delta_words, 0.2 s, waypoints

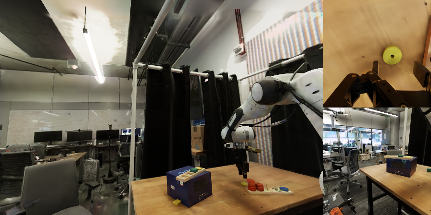R 506 331 893, 1 100 0, -13 0 -99, 53. Camera 389, 1 -15 99, 100 5 0

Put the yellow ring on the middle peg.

R right 4 up 1 away 1 tipaway 0 open 1
